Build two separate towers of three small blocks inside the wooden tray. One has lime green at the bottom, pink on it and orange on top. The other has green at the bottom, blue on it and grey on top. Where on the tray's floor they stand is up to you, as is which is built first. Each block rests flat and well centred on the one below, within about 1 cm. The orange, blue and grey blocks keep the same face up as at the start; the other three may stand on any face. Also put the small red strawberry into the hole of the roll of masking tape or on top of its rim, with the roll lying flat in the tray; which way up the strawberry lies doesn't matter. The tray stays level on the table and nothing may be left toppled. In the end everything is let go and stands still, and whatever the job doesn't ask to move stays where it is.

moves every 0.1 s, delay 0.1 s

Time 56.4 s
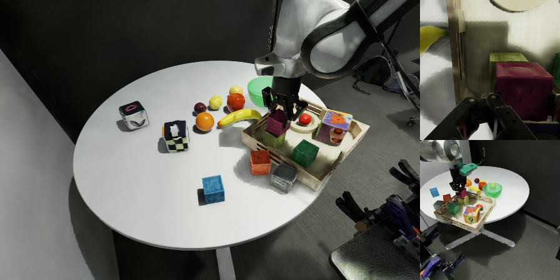C545 R543617377501600498566498425048e615477324

R494504505
R494503505
R495502504
R496501504
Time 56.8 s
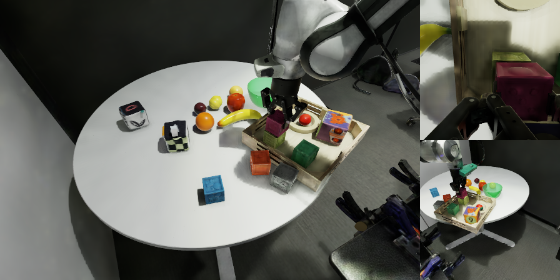C545 R542618378500600499567499426048e614478324

R498500504
R499500503
hold
hold
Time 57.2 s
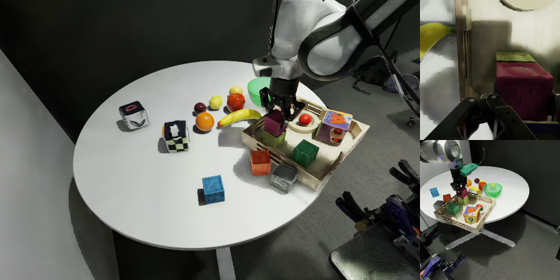C545 R541618379499600499567500426048e614478325

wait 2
R501502499
R501504499
R501504499500501499523
R500503500500501499523
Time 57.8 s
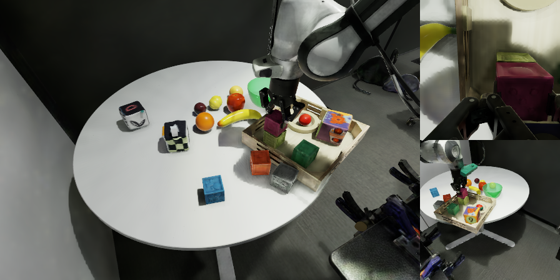C545 R541618379500600499567500426048e614478325

R500502500500501500523
R499501500501501500516
R500500500501501500507
hold
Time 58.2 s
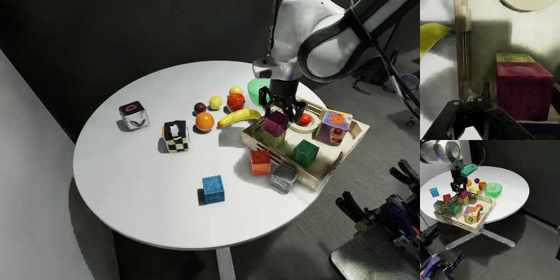C545 R541619379500600499568500427071e614479325

hold
hold
hold
hold
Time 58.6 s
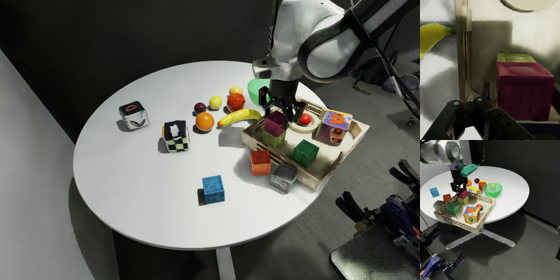C545 R541619379500600500568500426071e613479325

hold
hold
R501490499
R501480499
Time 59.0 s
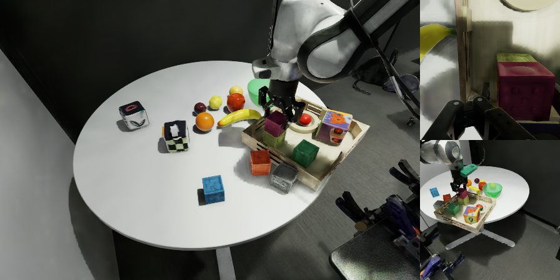C545 R541619379500600500567500426071e613479325

R498464496500501500509
R495451492499501500509
R488453480498504499507
R482460470497506499500
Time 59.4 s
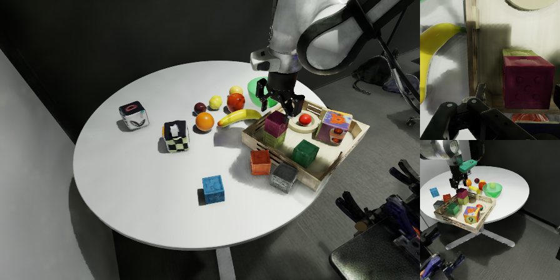C545 R538610379499600502566502425080e614475321

R480472466497508499500
R477486461497510498500
R475495459497511498500
R473499458496512499500
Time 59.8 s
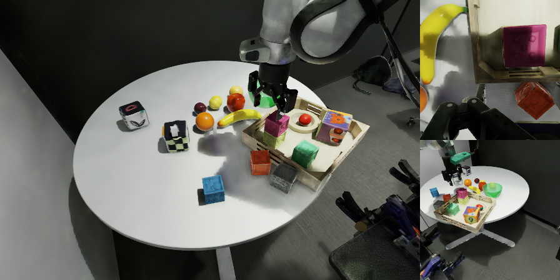C545 R529604371499600502560503420080e612472316

R483499469497509499500
R483502471497510499500
R481505472497511498500
R475508468497513498500
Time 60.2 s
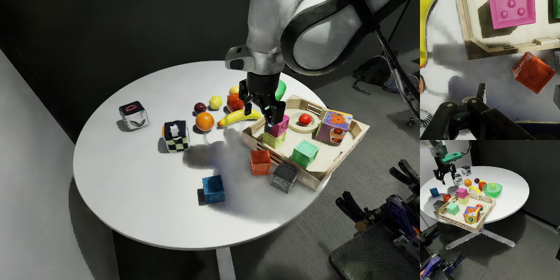C545 R522604363499600502553503415080e608472314

R480507475497509499500
R477508475497509499500
R474509477497510499500
R469510474498512499500
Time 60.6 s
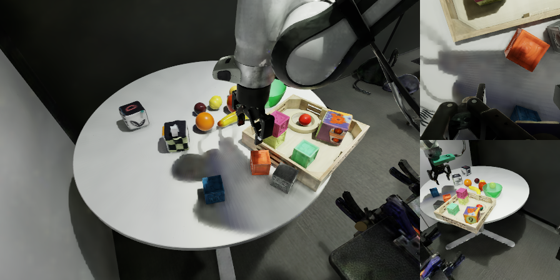C545 R514607353499600501543502410080e603474313

R476509480498509499500
R475510479498509499500
R473511479498510498500
R469513476499512498500
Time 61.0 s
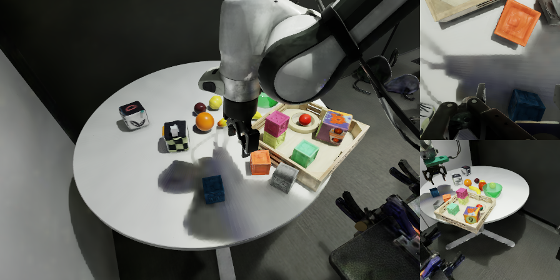C545 R506609345498600501533501406080e598476312

R476510482499508498500
R476513481499508498500
R478513483499508498500
R478514484499508498500
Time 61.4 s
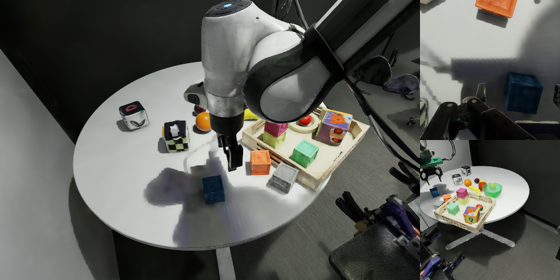C545 R498612338498600500524501403080e593479311

R479513485499507498500
R484510489499505498500
R488511493499503498500
R491511496499502497500
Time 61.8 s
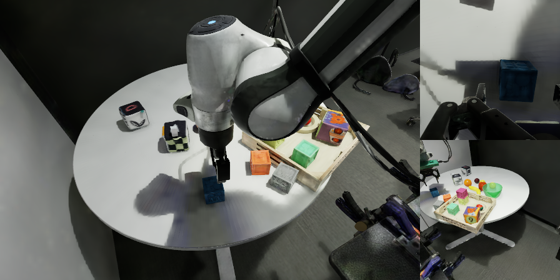C545 R493616332498600500518500402080e589482311

R493511498
R493510498
R494509498
R495509498
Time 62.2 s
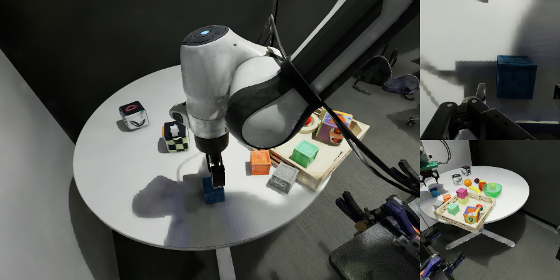C545 R491618331498600500518500402080e586484311

R495508498
R496508498500501498500
R497505499
R498503500
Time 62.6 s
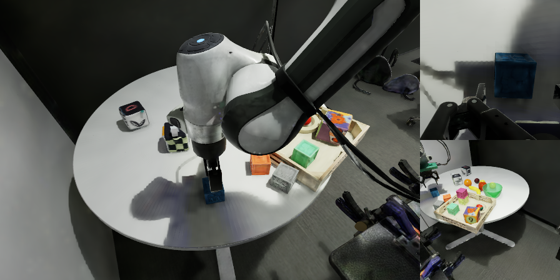C545 R490620330499600500517500401080e585486311

R498502501
R499501502
R499501502
R500501502
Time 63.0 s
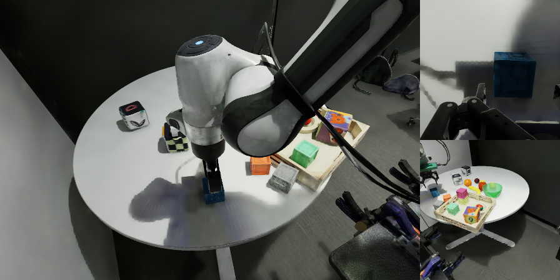C545 R489621330499600500517500401080e584486311

hold
hold
hold
hold
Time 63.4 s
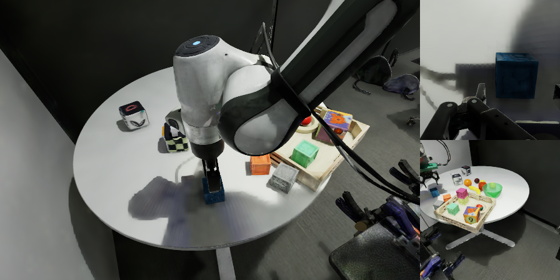C545 R489621330500600500516500401080e584487311

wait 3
R501510499
R501518499
R501523499
R499524500
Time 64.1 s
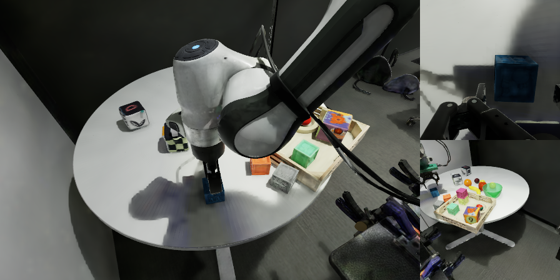C545 R490623330501600500517500401080e583488312

R496521500
R495517501
R494514501
R494511501
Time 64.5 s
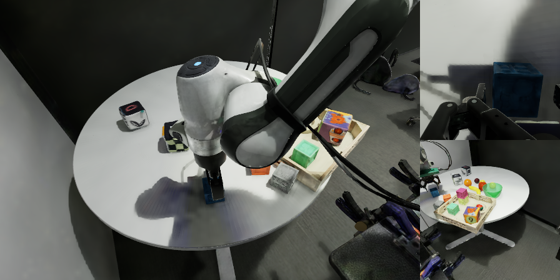C545 R491629330502600499518499402080e581491313

R494511501
R495511501
R495510501
R495507501
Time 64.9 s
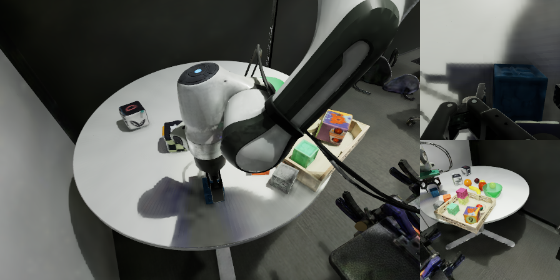C545 R491632330502600499518499402080e580493313

R495504501
R495502501
R495501501
R497501501
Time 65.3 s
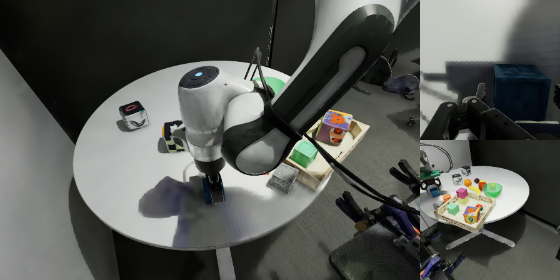C545 R490633330501600499517499402080e580494314

hold
hold
hold
hold
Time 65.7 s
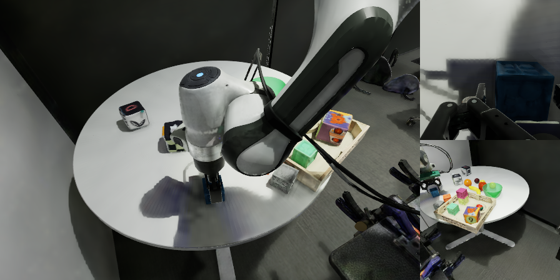C545 R489634330500600500517500401080e579494314

hold
hold
R501499499500500500460
R501499499500500500460
R501499499500500500460
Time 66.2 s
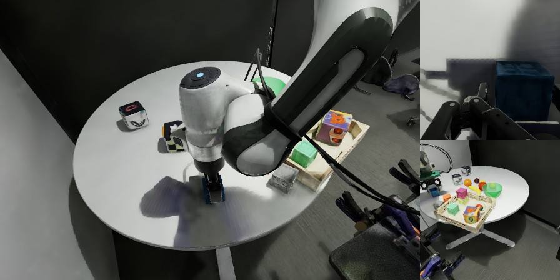C545 R489634330500600500517500401072e579494314

R501499499500500500460
R501499500500500500460
R502499500500500500460
R502500500500500500460
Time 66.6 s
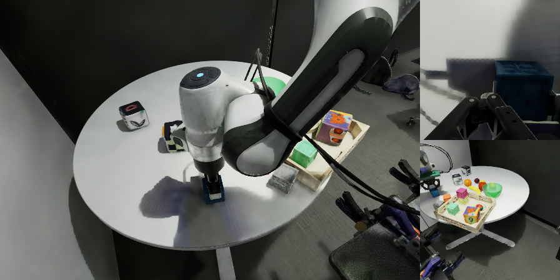C545 R489634330500600500517500401048e579494314

R502500500500500500460
R502500500
R502500500
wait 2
R502490500
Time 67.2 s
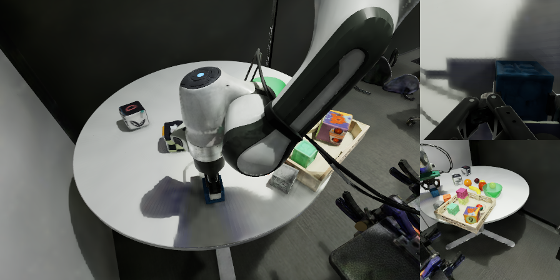C545 R489634330499600500517500401048e579494313

R502480500
R504462501
R507445502
R524440507499498499490
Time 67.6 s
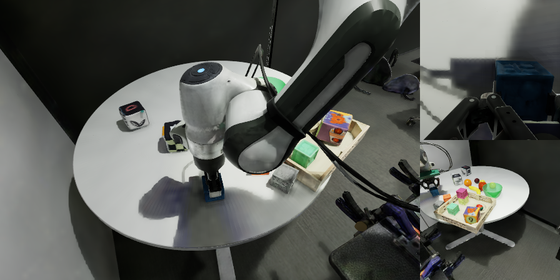C545 R489630331499600501517501401048e581491313

R541441511498496498490
R553455513498492498490
R557468513497489498490
R556477511497487498490
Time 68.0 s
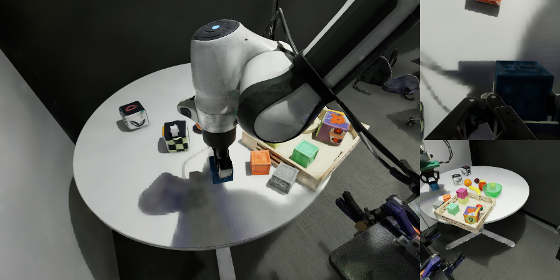C545 R498616336499600503520503402048e590481311

R537484503497489499490
R534487503497489500490
R533488504497488501490
R538488507497486501490
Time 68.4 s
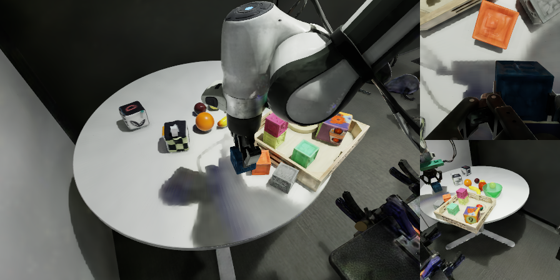C545 R513613340501600502531502405048e599474310

R529489506497489501490
R531489508497489501490
R532489508497488502490
R537489510498487502490
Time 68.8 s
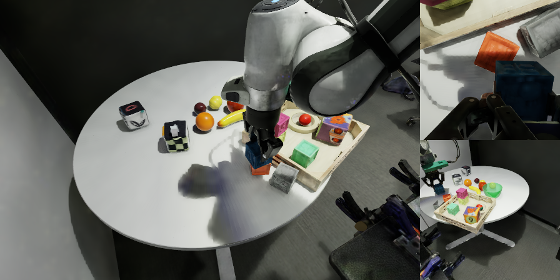C545 R523612344502600501541500409048e605471309

R527489507498490502490
R529489508498489502490
R531489509498488502490
R536489511498486502490
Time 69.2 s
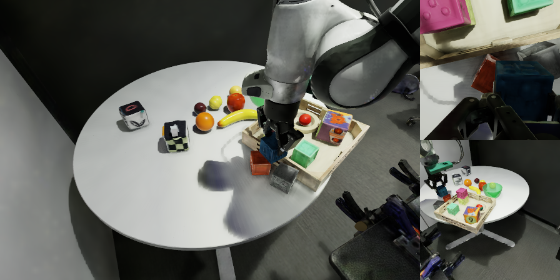C545 R533612348502600501548500412048e609468308

R527490509499489502490
R528492510499489502490
R530493510499488502490
R533494511499487502490
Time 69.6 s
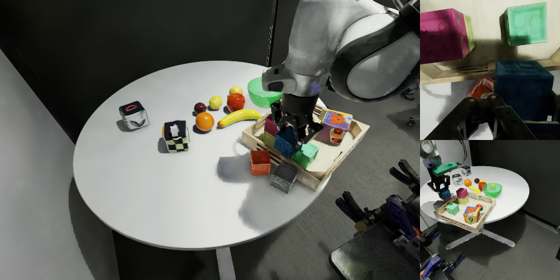C545 R544612352501600501557500418048e614466306

R526494510499490502490
R522497509499493502490
R517499507499494502490
R515501507499495502490
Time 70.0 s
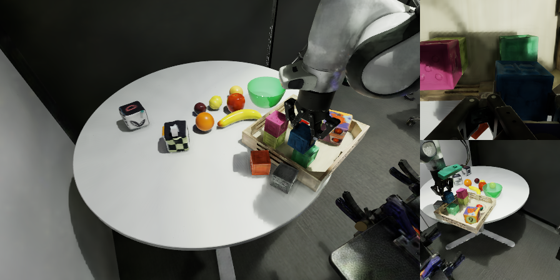C545 R554612355501600500563499423048e617464305

R513501507499496502490
R511500508500496501490
R506502507500497501490
R501503506500497501490
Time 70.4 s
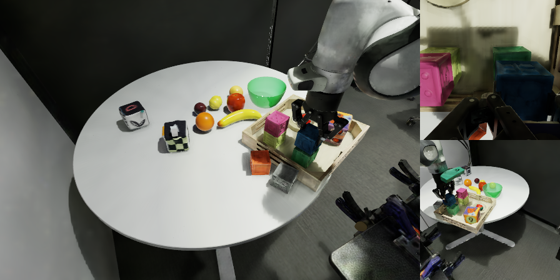C545 R559614356501600500565499424048e619464306

R499505506500497502490
R497506506500497502490
R496508505500497501490
R495508505500497501490
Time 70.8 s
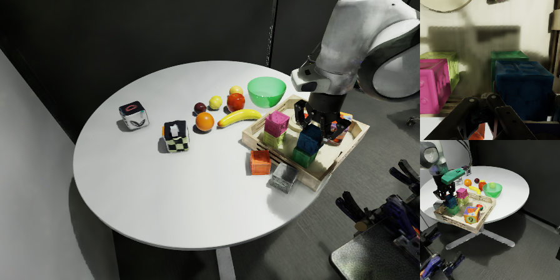C545 R561616356501600500565499424048e619465307

R493506505
R492504504
R492501505
R492500505
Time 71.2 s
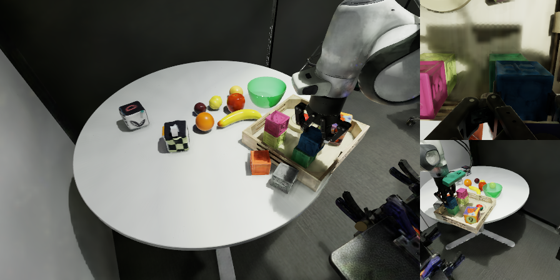C545 R561617356501600500566499425048e619465308

R492500505
R492500505
R492500505
R494500505
R496500504
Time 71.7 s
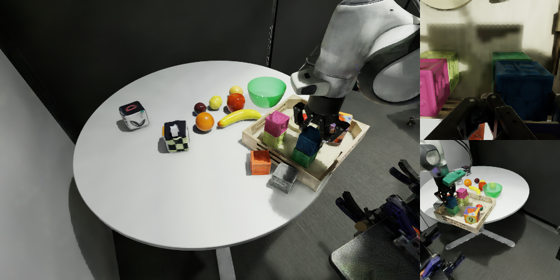C545 R560617357500600500566500425048e618466308

R498501502
hold
hold
hold
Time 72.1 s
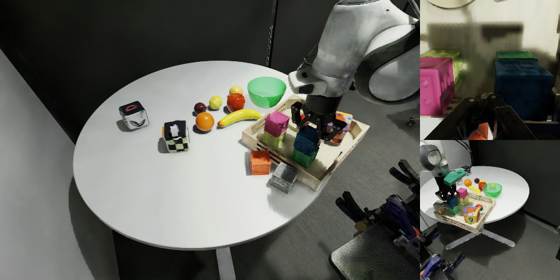C545 R559618357500600500566500425048e618466309

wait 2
R502499500
R502499500
R502499500
R502499500
R502499500
R501501500
R501504500
R501503500500500500523
R500503500499500500523
R499503499499500500523
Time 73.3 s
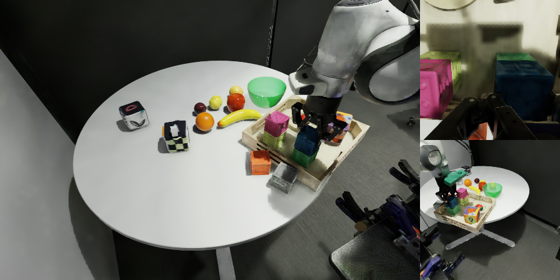C545 R560618358500600500567500426051e618466310

R498503499499500500516
R498503499499500501507
R498503499
R498502499
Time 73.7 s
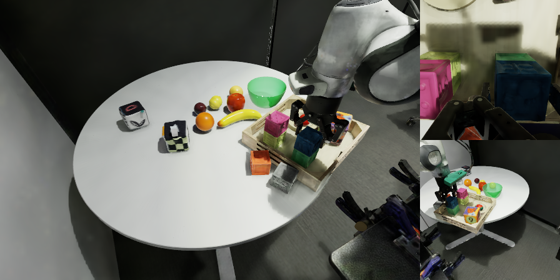C545 R560618358501600500567500426071e618466310

R498502500
hold
hold
hold
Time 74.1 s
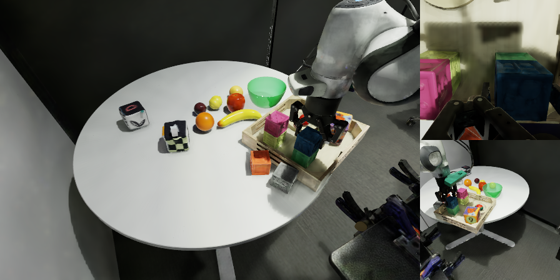C545 R559619357500600499567499426071e618467310

hold
R500489500
R500479500
R497462499501502500509
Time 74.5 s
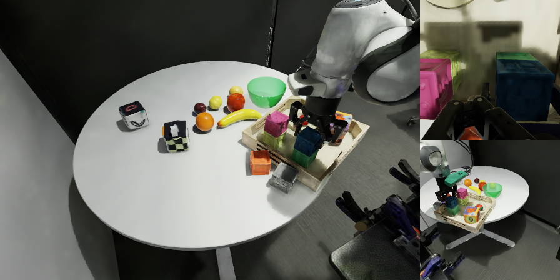C545 R559618358499600499567500426071e618466309

R496447498501504499509
R485448495501511498506
R476454492501517497500
R482470491501515497500
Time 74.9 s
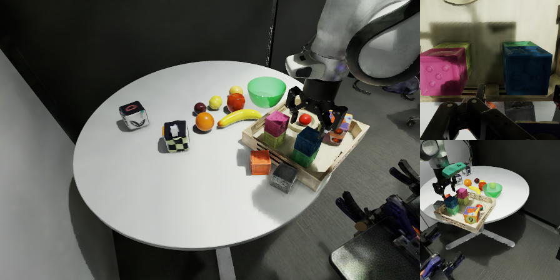C545 R553606358498600499562501421080e619463303

R475486489500518498500
R469496489500522498500
R474500491499519498500
R469505492499520498500
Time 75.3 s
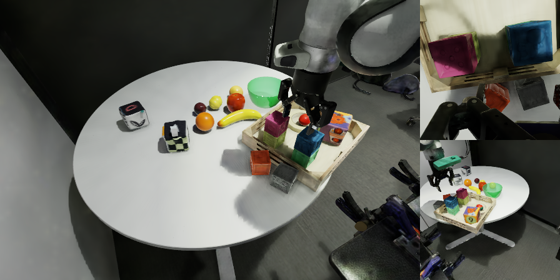C545 R546602356498600500550501413080e618462300

R466510495499522498500
R474510498500518497500
R470515497500520497500
R467519497500522497500
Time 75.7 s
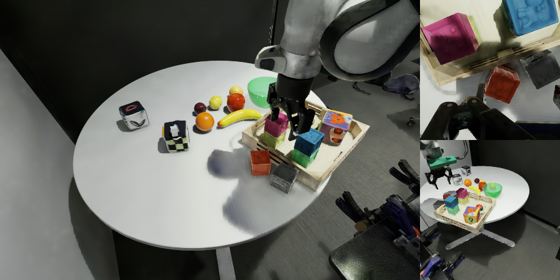C545 R536603353498600499533500406080e614464304

R474516498500518497500
R476520498500518497500
R480522500500518497500
R482523501501517497500
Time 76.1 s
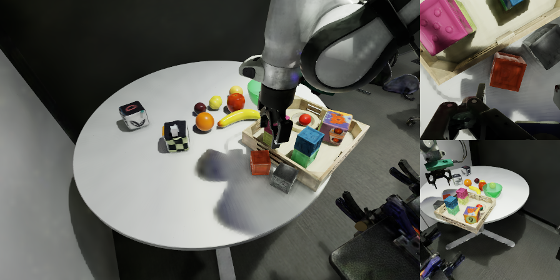C545 R528608352498600499516499401080e609469309

R485519501501513498500
R489518502502510498500
R492516503502507498500
R494514503502505499500
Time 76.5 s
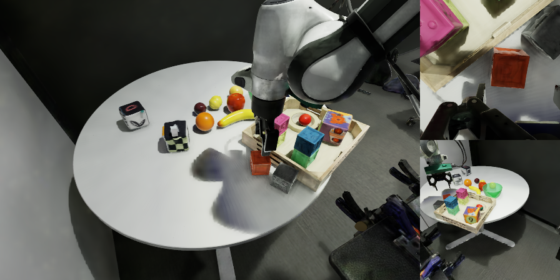C545 R524615351499600498504498400080e605473313

R494513503502504499500
R495512502503504500500
R495511502503504500500
R495510501503504499500
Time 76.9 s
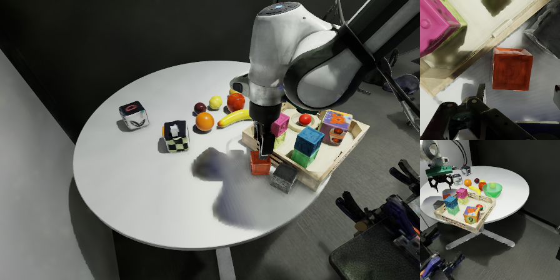C545 R523618351499600498502498400080e603475315

R495510501502504499500
R495507502502503499500
R496504502502502500500
R497502503503502500500
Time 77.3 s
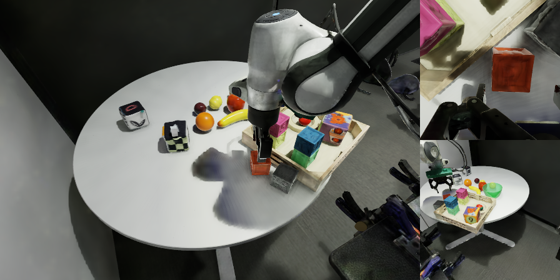C545 R523620351500600497501497400080e602477316

R498501503503502500500
R498500502503502499500
R499500502503502499500
R498500501
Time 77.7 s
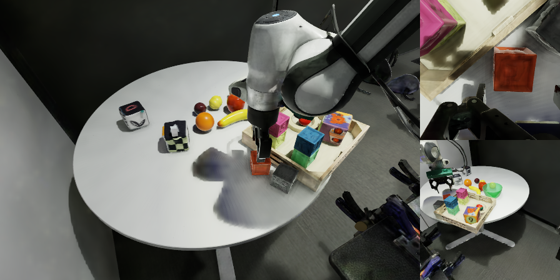C545 R523621352500600498500498400080e601477316

hold
hold
hold
hold
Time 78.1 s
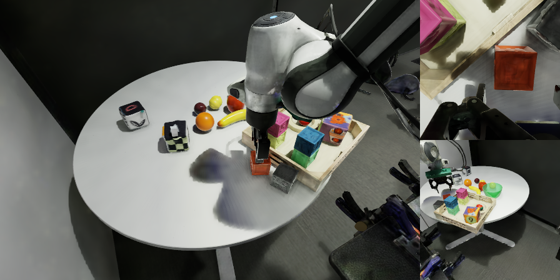C545 R522621352500600500499500400080e600477315

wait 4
R501510499
R501518500
R500523499
R500525498
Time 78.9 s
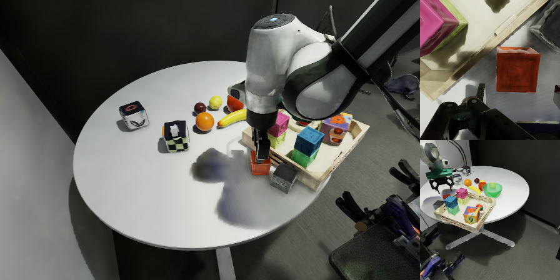C545 R522622352500600501499501400080e600478316

R499523499
R497519500
R497516501
R497514501
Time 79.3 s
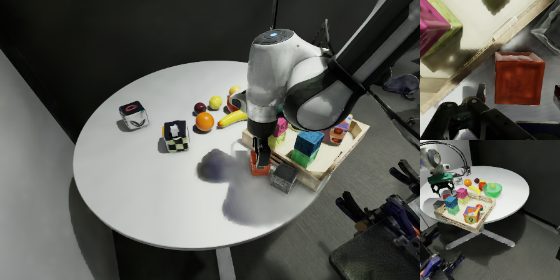C545 R523629352500600500499500400080e598481318

R497513501
R497513500
R497511500
R497509500
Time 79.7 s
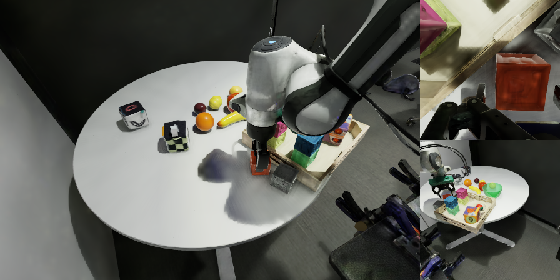C545 R523632352500600500499500400080e596483319

R498506500
R498504501
R498503501
R498502501
